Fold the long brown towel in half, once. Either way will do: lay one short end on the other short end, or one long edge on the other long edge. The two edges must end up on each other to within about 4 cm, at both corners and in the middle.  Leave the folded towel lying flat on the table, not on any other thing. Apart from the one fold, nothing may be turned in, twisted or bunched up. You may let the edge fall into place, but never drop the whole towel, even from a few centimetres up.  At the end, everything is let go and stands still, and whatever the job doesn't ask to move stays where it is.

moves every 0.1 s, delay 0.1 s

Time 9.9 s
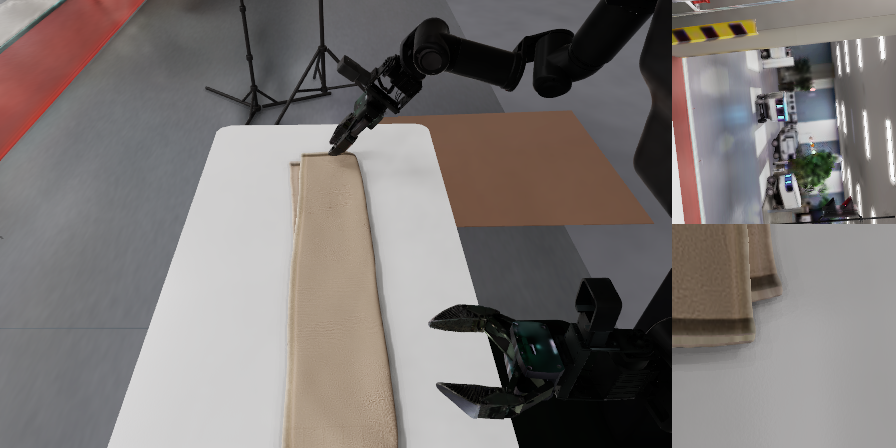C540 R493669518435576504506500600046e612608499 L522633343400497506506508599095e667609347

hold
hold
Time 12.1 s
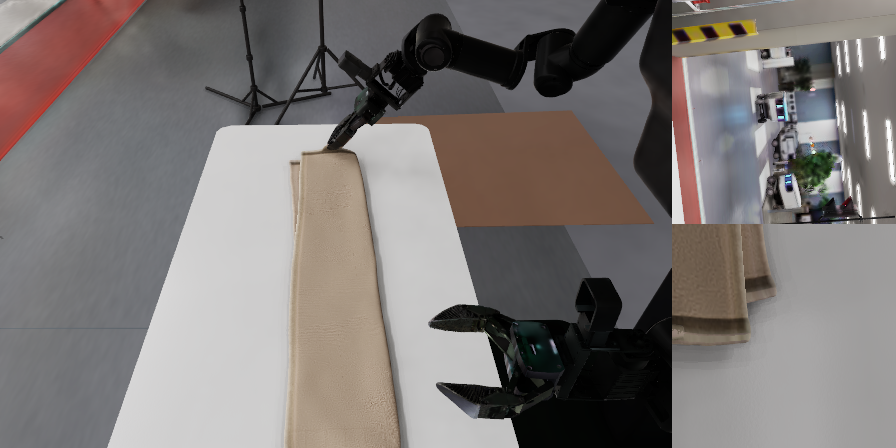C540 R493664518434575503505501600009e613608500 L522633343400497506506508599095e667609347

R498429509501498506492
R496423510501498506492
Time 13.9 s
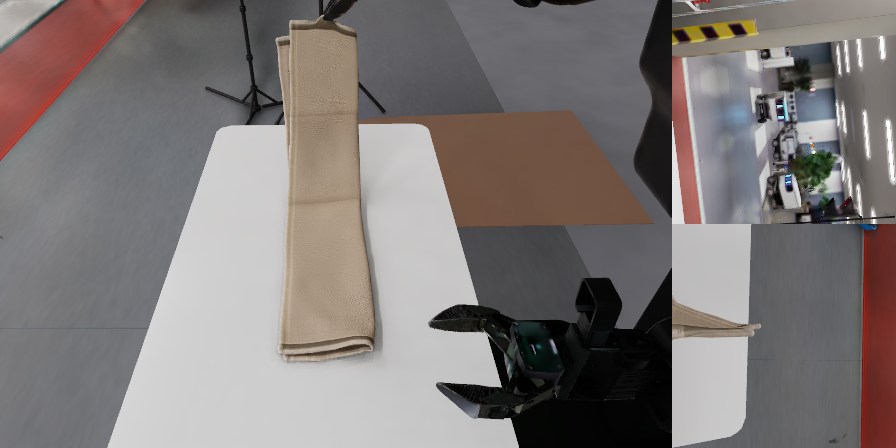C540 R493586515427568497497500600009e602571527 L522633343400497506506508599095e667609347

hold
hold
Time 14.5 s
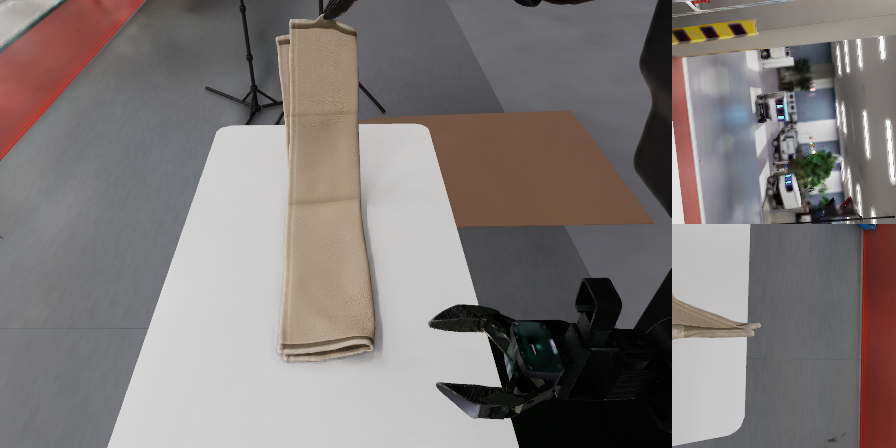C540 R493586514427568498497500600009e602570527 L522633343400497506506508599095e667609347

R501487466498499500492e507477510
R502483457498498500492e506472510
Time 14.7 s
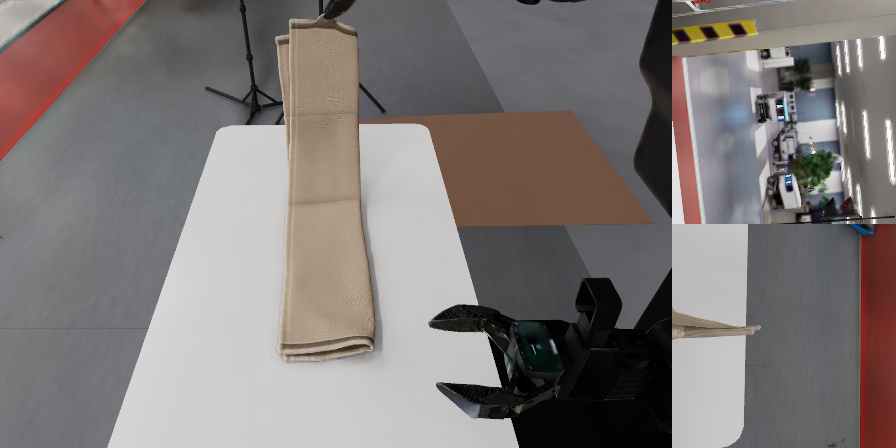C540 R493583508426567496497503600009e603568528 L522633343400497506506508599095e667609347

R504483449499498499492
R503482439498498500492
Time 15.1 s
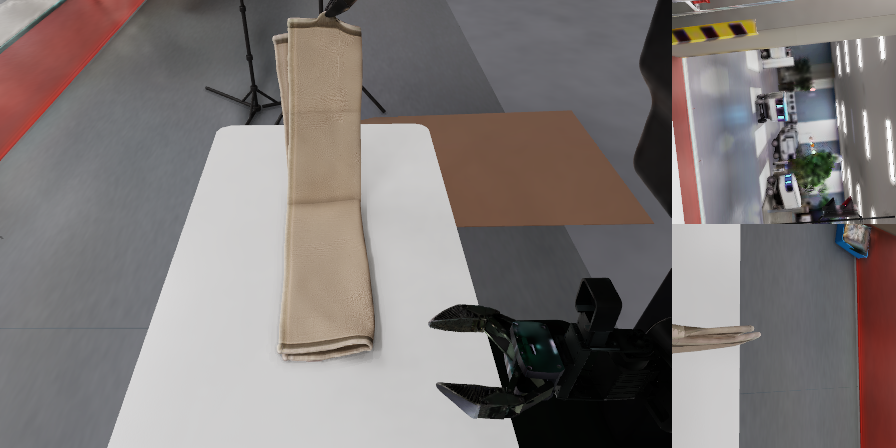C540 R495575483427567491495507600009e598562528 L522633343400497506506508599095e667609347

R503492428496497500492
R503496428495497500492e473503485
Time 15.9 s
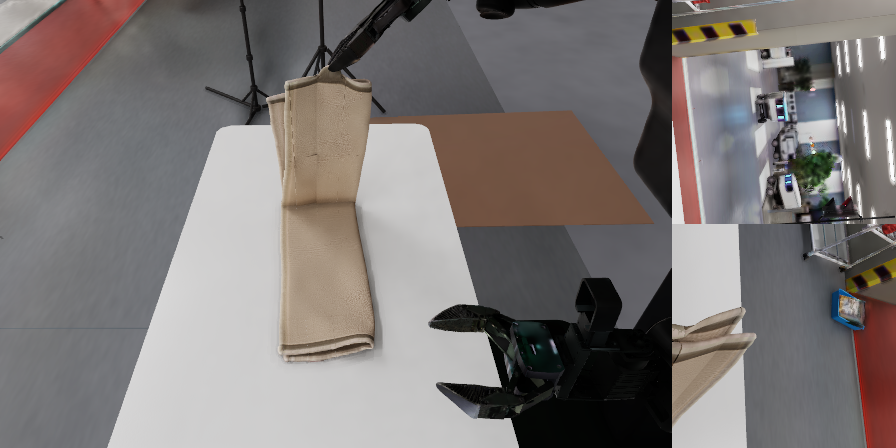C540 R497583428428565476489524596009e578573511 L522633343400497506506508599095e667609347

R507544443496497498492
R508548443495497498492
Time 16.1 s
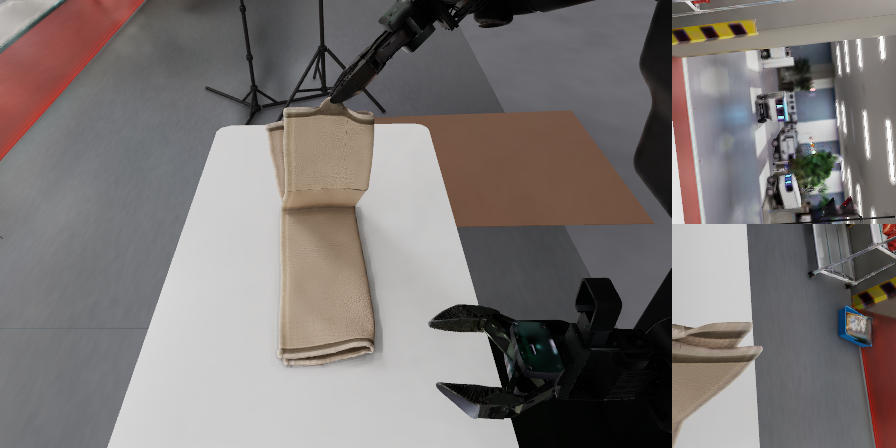C540 R497588420428565474489526596009e576577508 L522633343400497506506508599095e667609347

R509554447494497496492
R508557451495497496492
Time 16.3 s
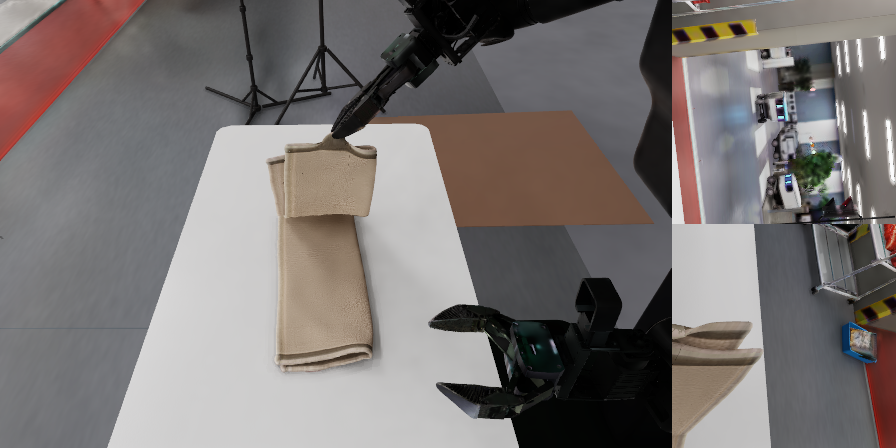C540 R498598409429564470487530594009e575583501 L522633343400497506506508599095e667609347

R508560455495497496492
R508561457495498496492
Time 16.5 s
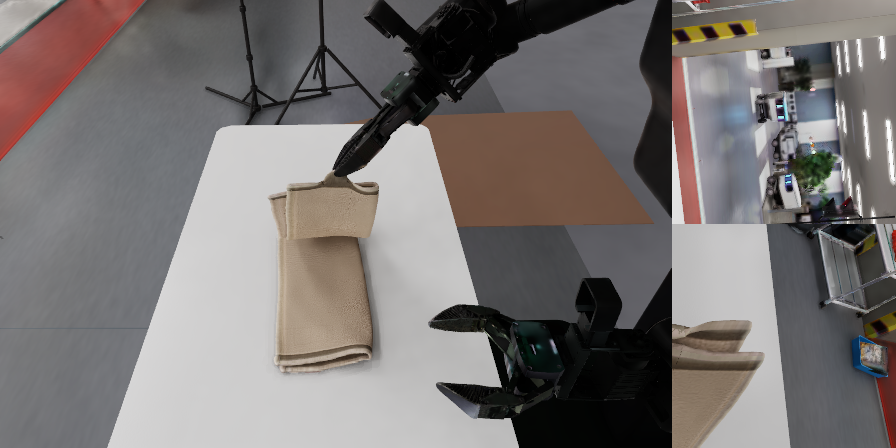C540 R499608399430563466486534593009e576589496 L522633343400497506506508599095e667609347

R507564461496498496492
R508565462495497496492
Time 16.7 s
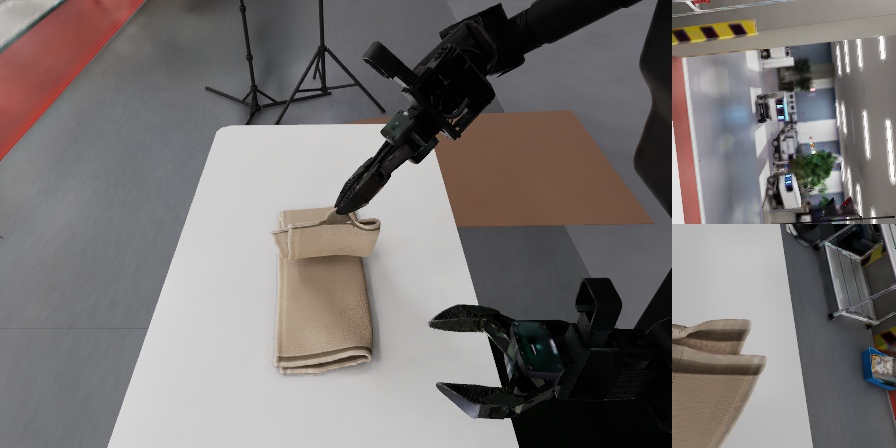C540 R499623389432563462485539591009e579596490 L522633343400497506506508599095e667609347

R507567467495498495492
R507568469495498494492
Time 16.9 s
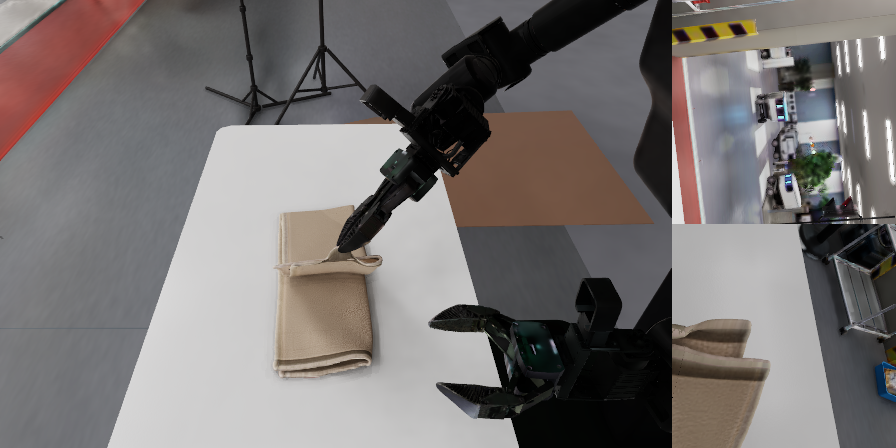C540 R500632383434562459484542589009e581600487 L522633343400497506506508599095e667609347

R507563475497499494492
R506558481500499494492
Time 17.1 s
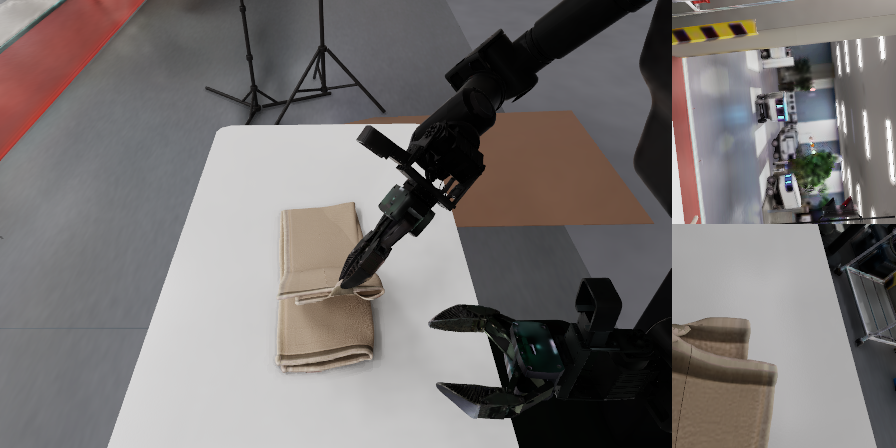C540 R501645377436563455484546587009e583603482 L522633343400497506506508599095e667609347

R504547484500499496492
R502540488501500497492
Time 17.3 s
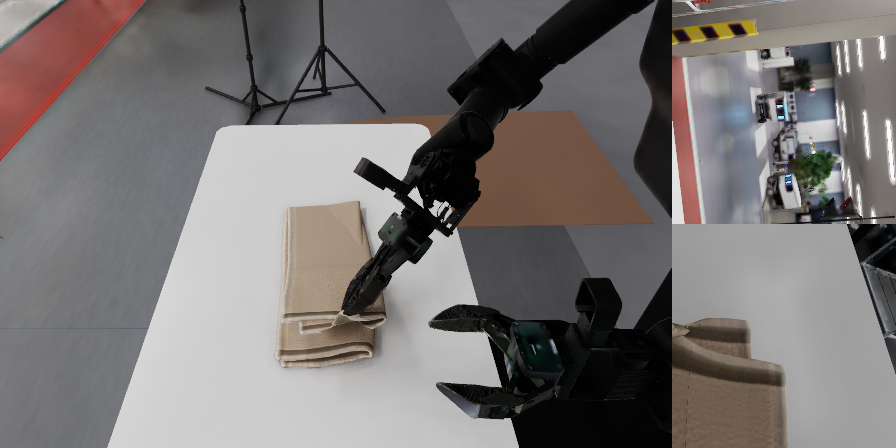C540 R501657373439565454485547587009e584606477 L522633343400497506506508599095e667609347

R503531491501500497492
R503524493
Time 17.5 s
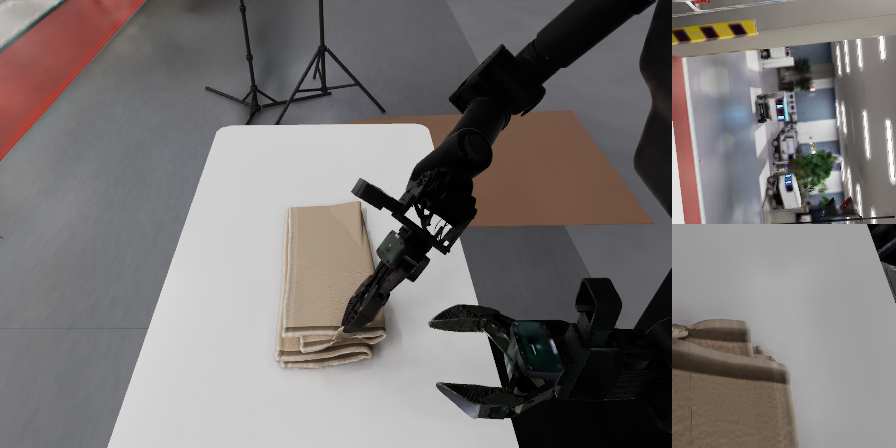C540 R502664371440566455486547587009e584607474 L522633343400497506506508599095e667609347

R502517495
R502514496500500498492
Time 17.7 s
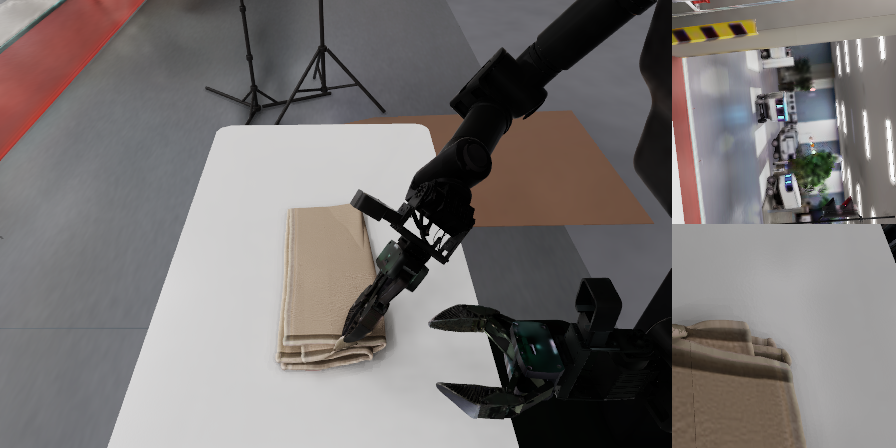C540 R501667371440567455487547587009e584607472 L522633343400497506506508599095e667609347

R502507496
R501502498
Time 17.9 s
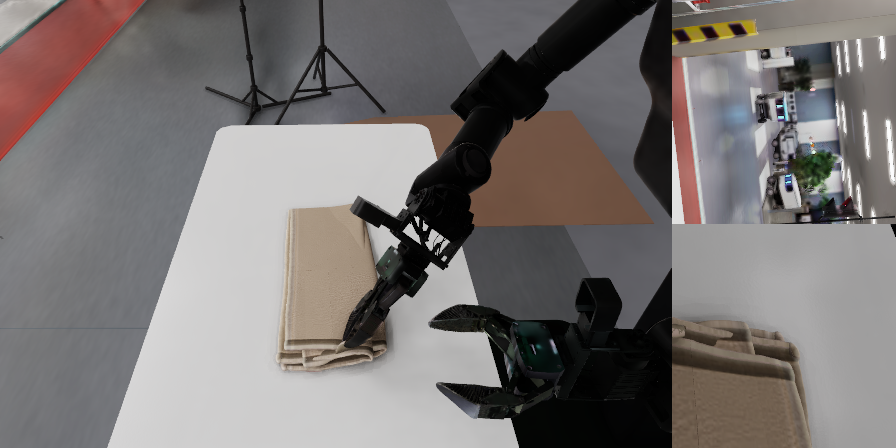C540 R502669370441567455487547587009e584608472 L522633343400497506506508599095e667609347

R501501498
R501501498
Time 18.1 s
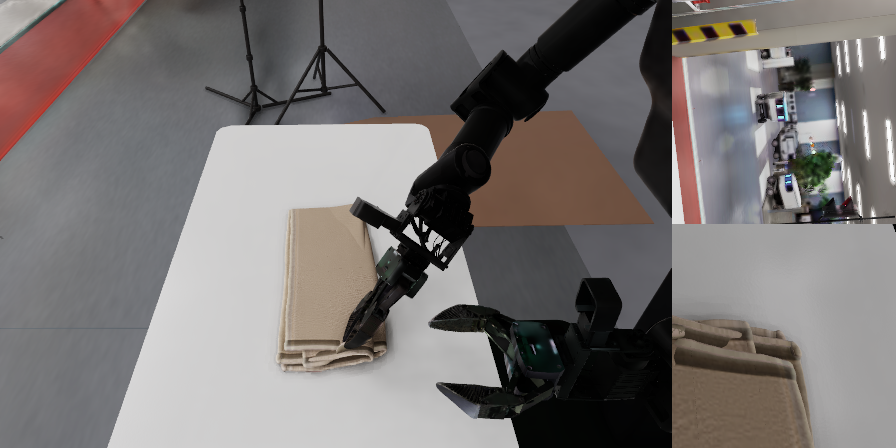C540 R502669370441567455487547587009e584608471 L522633343400497506506508599095e667609347

R501500498
R501500498
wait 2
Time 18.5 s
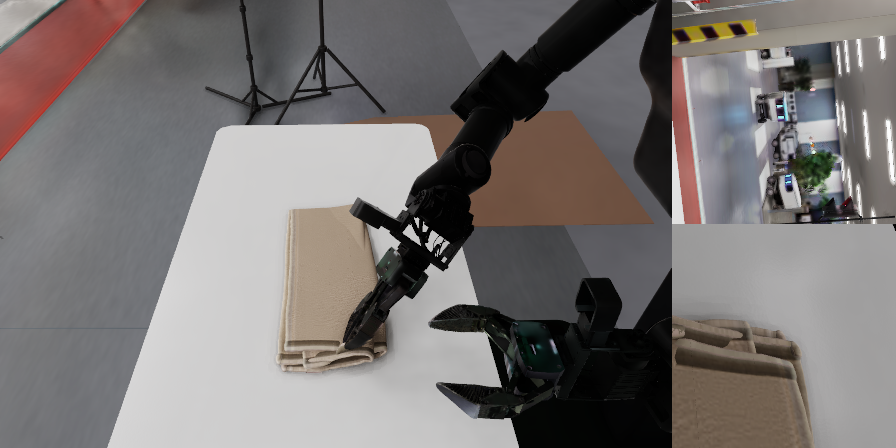C540 R502669370441567455487547587009e584608471 L522633343400497506506508599095e667609347

hold
R501500500501500500522
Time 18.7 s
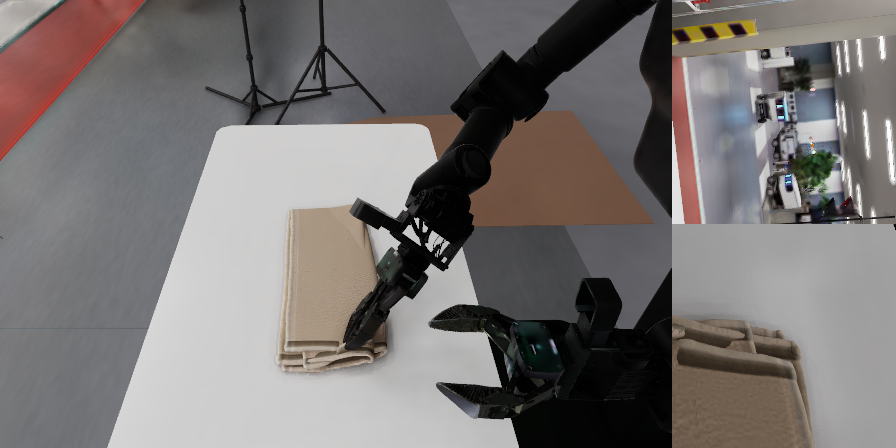C540 R502669370441567455487547587009e584608471 L522633343400497506506508599095e667609347

R500500500500500500522
R500497500500500501534
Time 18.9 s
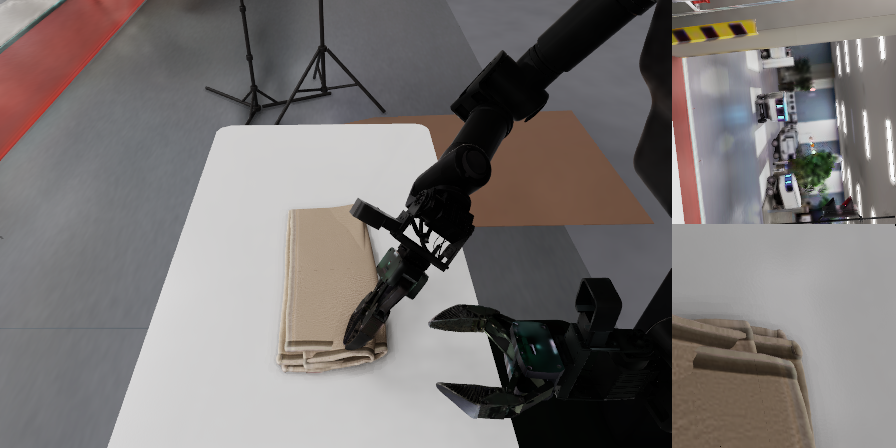C540 R502669370442567455487547587022e584608471 L522633343400497506506508599095e667609347

R500496501500501500523
R500484502500501500514
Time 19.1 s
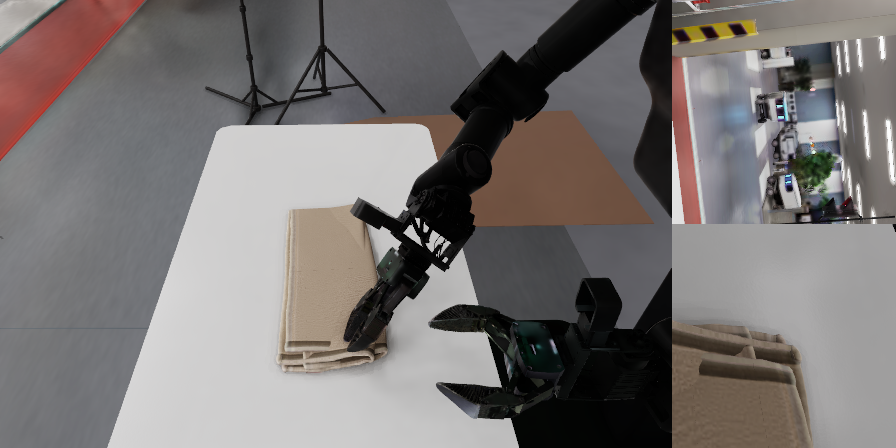C540 R502668369441567455487547587036e584608471 L522633343400497506506508599095e667609347

R499472502500500500505
R500456508
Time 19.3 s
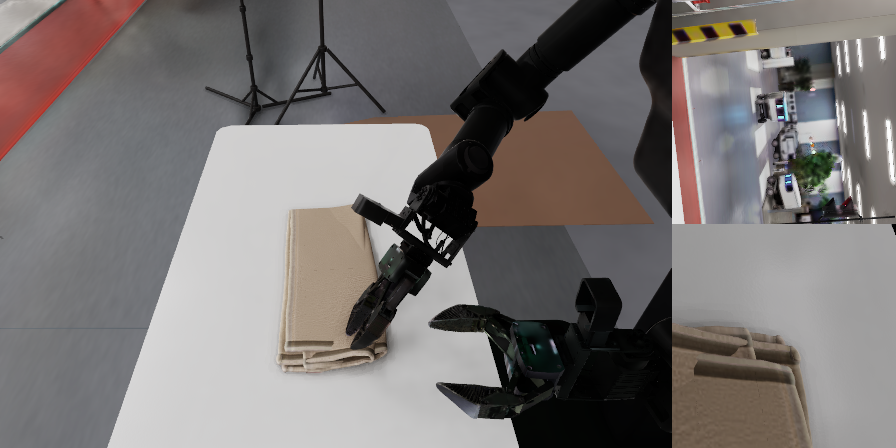C540 R503664370442568455488547587045e584607473 L522633343400497506506508599095e667609347

R502448515
R504455520
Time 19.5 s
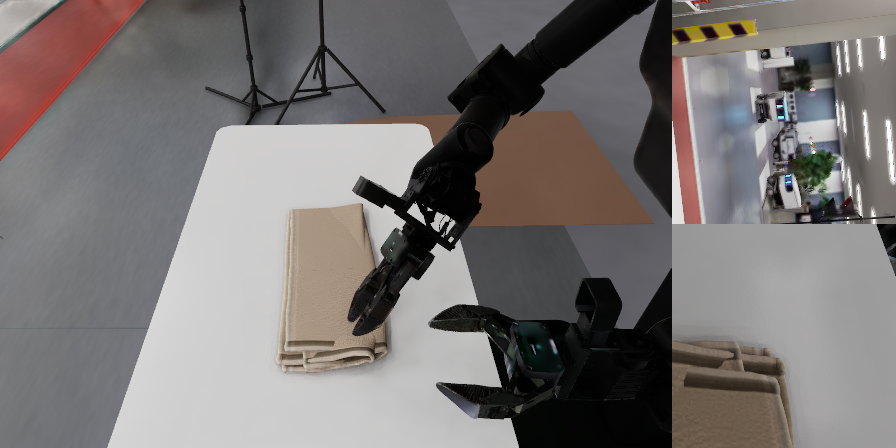C540 R504656372442568455488547587045e583606475 L522633343400497506506508599095e667609347

R506465520
R504482513
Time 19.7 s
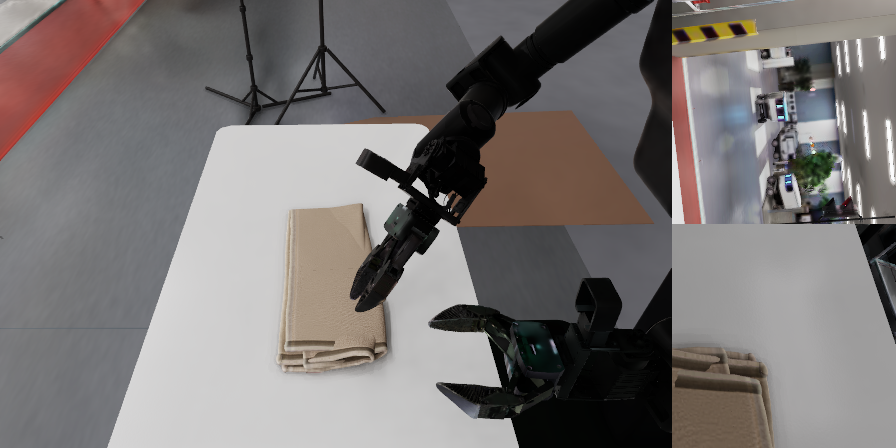C540 R505648375442568455487547587045e583604480 L522633343400497506506508599095e667609347

R501494504
hold
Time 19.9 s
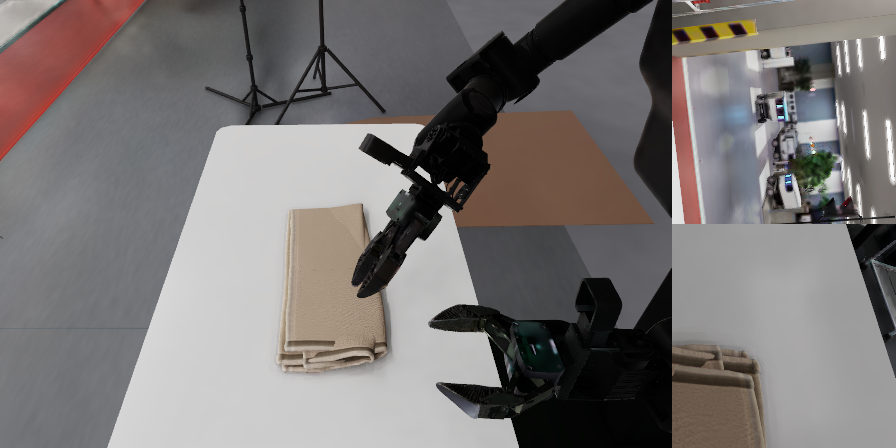C540 R505645377441567455487547587045e583603483 L522633343400497506506508599095e667609347

hold
hold
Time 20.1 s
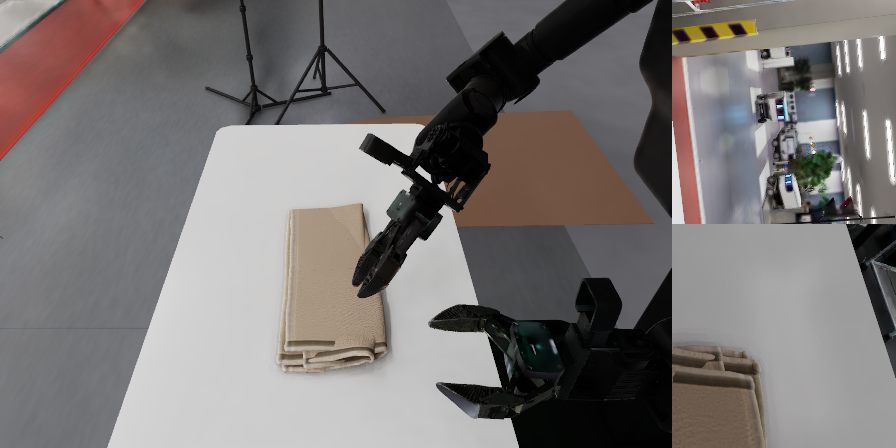C540 R505645377441567455487547587045e583603483 L522633343400497506506508599095e667609347

hold
hold
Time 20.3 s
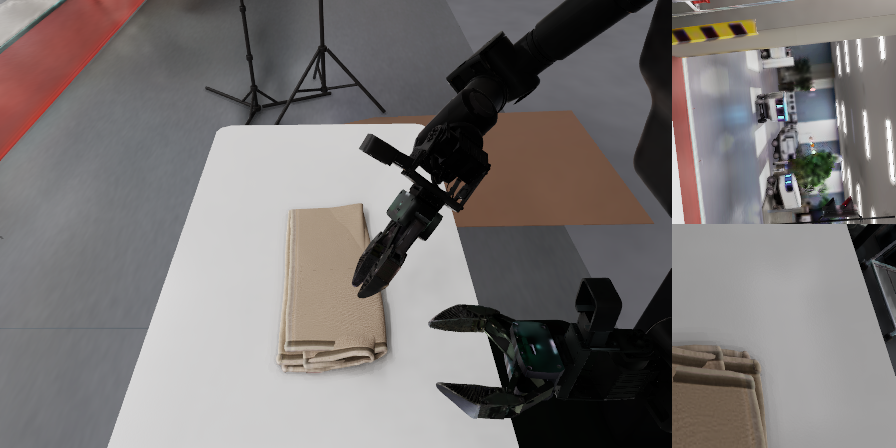C540 R505645377441567455487547587045e583604483 L522633343400497506506508599095e667609347

hold
hold
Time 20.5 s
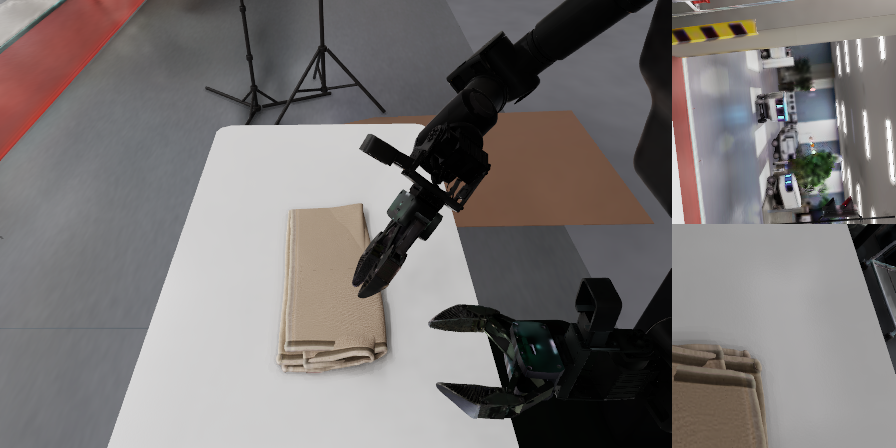C540 R506645377441567455487547587045e583604483 L522633343400497506506508599095e667609347

hold
hold
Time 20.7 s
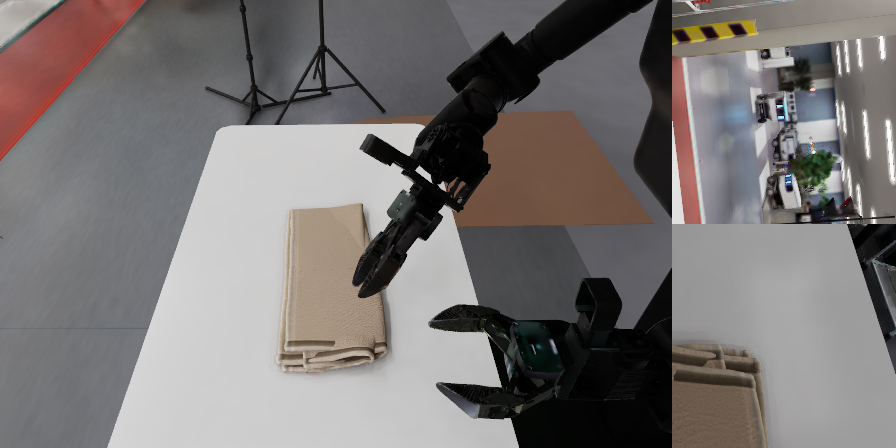C540 R506645378441567455487547587045e583604483 L522633343400497506506508599095e667609347

hold
hold
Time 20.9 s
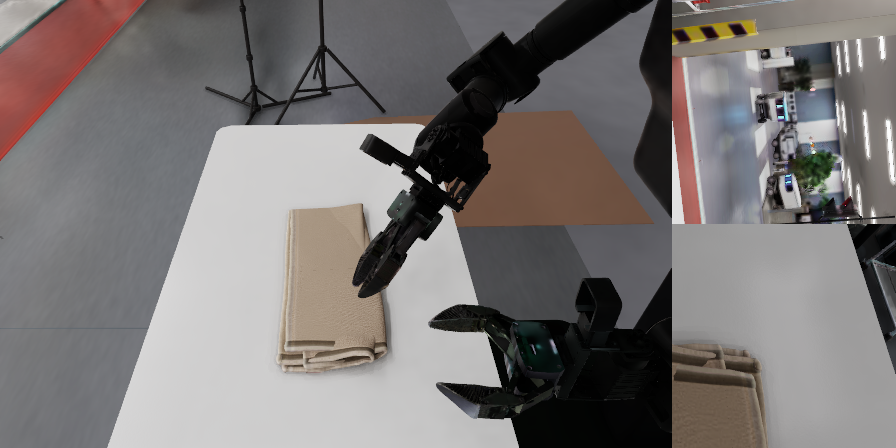C540 R506645378441567455487547587045e583604483 L522633343400497506506508599095e667609347

hold
hold
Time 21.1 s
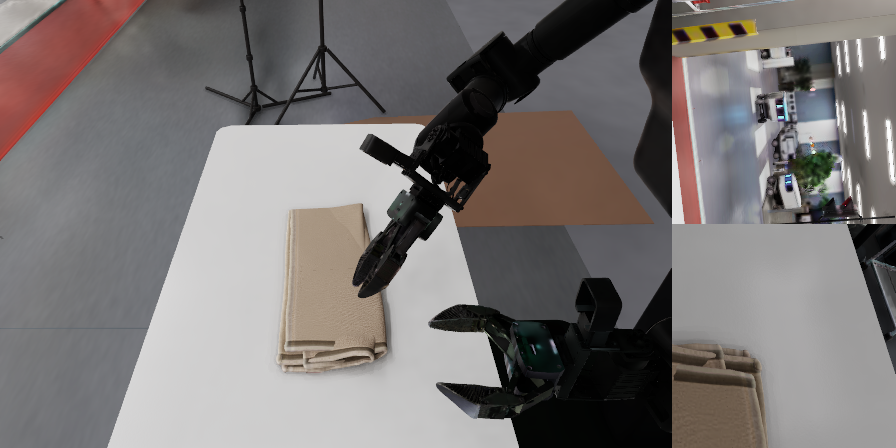C540 R506645378441567455487547587045e583604483 L522633343400497506506508599095e667609347

done
